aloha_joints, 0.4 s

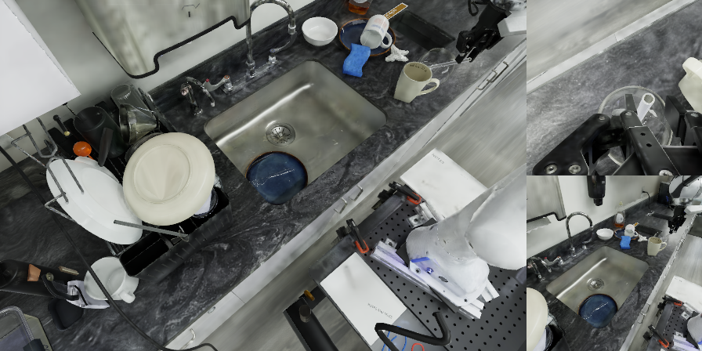R joints 2 6 -55 -120 6 122 -29, 336 -432 161, -2 2 -100, 48 88 1, 34. Camera 156 494 774, 36 -28 -89, -62 -79 0
[0.036, 0.103, -0.963, -2.102, 0.100, 2.137, -0.504, 0.38]

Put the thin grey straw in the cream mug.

[0.049, 0.057, -0.964, -2.071, 0.056, 2.083, -0.469, 0.39]
